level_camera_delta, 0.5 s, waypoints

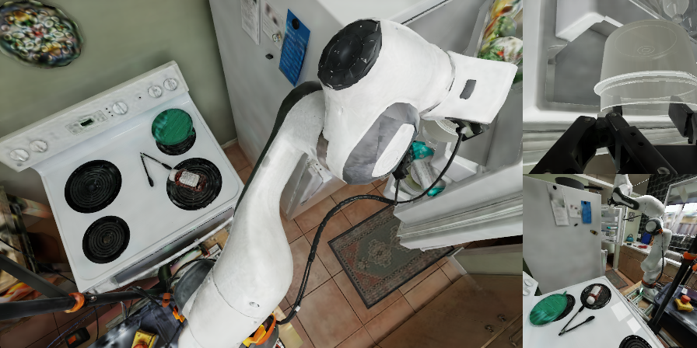R 364 375 263, 82 54 20, -22 -2 98, 51. Camera 1073, 0 94 35, 100 0 0

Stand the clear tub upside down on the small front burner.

R426566485487476513537
